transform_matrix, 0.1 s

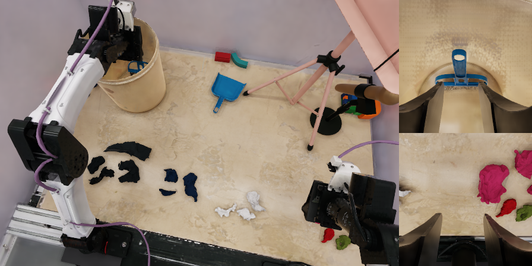R 204 -302 129, 36 -1 -93, -1 -100 0, 50. L 600 322 158, 76 2 -65, 2 -100 0, 41. Camera 147 10 755, 32 6 -94, 19 -98 0
right matrix: 0.934 -0.008 0.357 0.204 -0.006 -1.000 -0.007 -0.302 0.357 0.005 -0.934 0.129; gripper: 0.050
left matrix: 0.645 0.020 0.764 0.600 0.010 -1.000 0.017 0.322 0.764 -0.003 -0.645 0.158; gripper: 0.041

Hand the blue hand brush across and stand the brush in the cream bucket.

right matrix: 0.934 -0.007 0.357 0.204 -0.004 -1.000 -0.007 -0.302 0.357 0.005 -0.934 0.129
left matrix: 0.646 0.037 0.763 0.601 0.021 -0.999 0.030 0.326 0.763 -0.004 -0.646 0.152; gripper: 0.042
